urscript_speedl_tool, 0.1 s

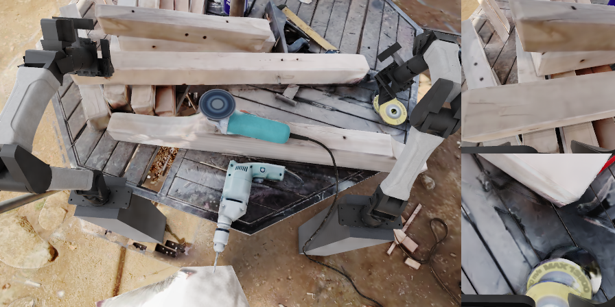R 579 839 597, -27 95 13, 76 12 64, 73. L -394 687 584, 4 67 74, 100 1 -6, 74. Camera 901, 1 91 41, 100 -1 0

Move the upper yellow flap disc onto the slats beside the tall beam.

speedl(in_tool([0.003, 0.011, -0.005, 0.01, 0.05, -0.31]), a=5) # right
rq_move(0) # right
speedl(in_tool([0.000, 0.000, 0.000, 0.00, 0.00, 0.00]), a=5) # left
rq_move(0) # left
